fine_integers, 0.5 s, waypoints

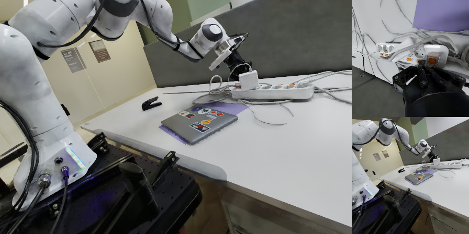R 749 -208 61, -2 -46 -89, 6 89 -46, 0. Camera -30 -608 320, 57 74 -35, 68 -67 -31
74858,-20776,6143,-1003,-30433,7377,14

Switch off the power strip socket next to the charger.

74995,-20856,5327,-602,-30415,7290,16
